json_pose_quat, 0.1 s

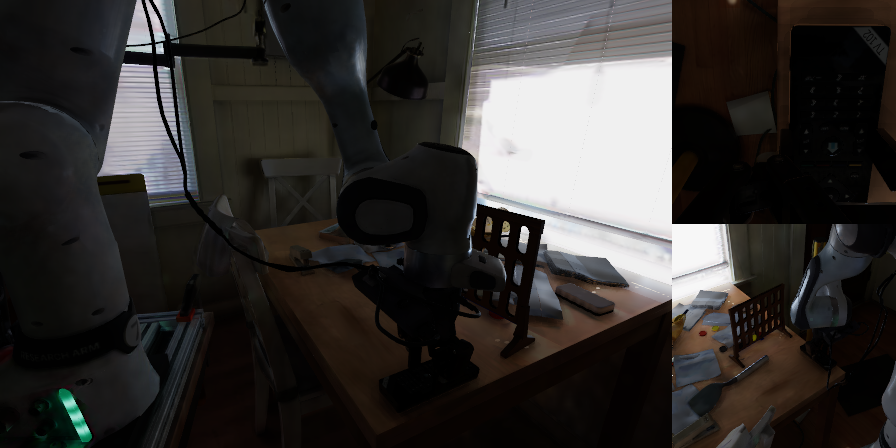R 464 -15 31, 0 0 -100, -30 96 0, 54. Camera 255 -430 422, 15 94 -31, 99 -16 0
{"arm": {"position": [0.464, -0.015, 0.031], "rotation": [0.002, -0.149, 0.989, -0.002], "gripper": 0.054}}

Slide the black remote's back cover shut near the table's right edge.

{"arm": {"position": [0.461, -0.014, 0.055], "gripper": 0.088}}
